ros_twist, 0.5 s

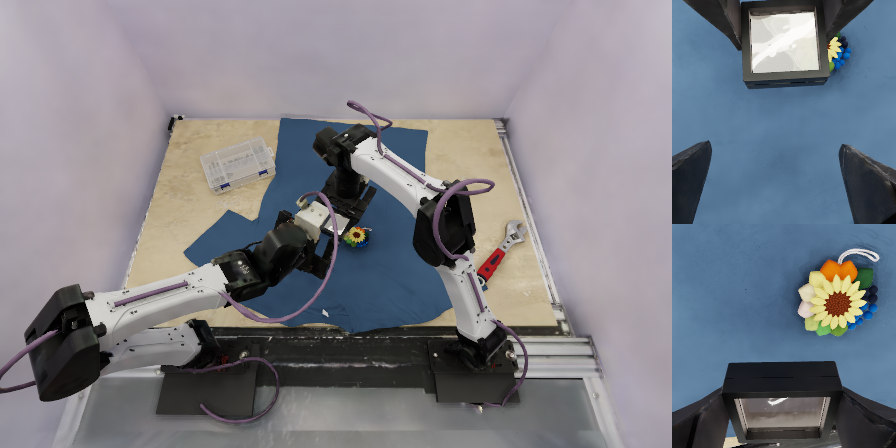R 318 1 100, 0 2 -100, -47 -88 -1, 68. L 230 62 133, 71 -44 -55, -53 -85 -1, 89. Camera -110 11 855, 48 0 -88, 0 -100 0

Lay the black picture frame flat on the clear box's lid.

right_twist: {linear: {x: -0.002, y: 0.016, z: 0.002}, angular: {x: 0.00, y: 0.01, z: -0.02}}
right_gripper: {position: 0.028}
left_twist: {linear: {x: -0.002, y: -0.005, z: -0.001}, angular: {x: -0.01, y: -0.01, z: 0.00}}
left_gripper: {position: 0.089}
